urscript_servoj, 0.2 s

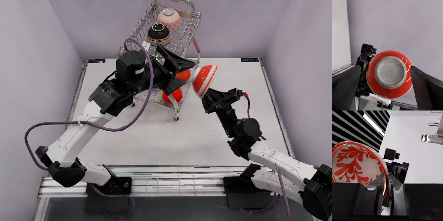R joints 41 54 27 56 10 98, 240 -87 412, 76 44 48, 29 42 -86, 7. L joints -45 79 99 -33 5 -79, 258 -22 473, 62 -75 -22, 1 -27 96, 84. Camera -177 25 969, 51 2 -86, 0 -100 -3
servoj([0.7190, 0.9347, 0.4723, 0.9773, 0.1814, 1.7032]) # right
rq_move(236) # right
servoj([-0.7911, 1.3863, 1.7348, -0.5705, 0.0910, -1.3829]) # left
rq_move(4) # left

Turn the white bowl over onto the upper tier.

rq_move(255) # right
servoj([-0.8176, 1.4082, 1.7675, -0.5583, 0.0720, -1.3730]) # left
rq_move(1) # left
